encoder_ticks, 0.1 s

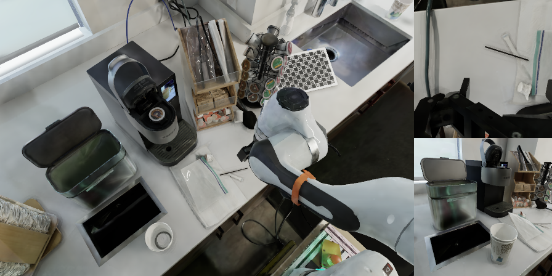R joints -6 -23 -9 -142 -3 126 -5, 430 -115 211, 10 0 -99, 15 99 1, 85. Camera 262 240 1015, 34 -30 -89, -65 -76 0
1978,1783,1945,430,2018,3481,1990,85

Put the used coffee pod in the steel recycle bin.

1980,1803,1957,463,2010,3474,2000,85
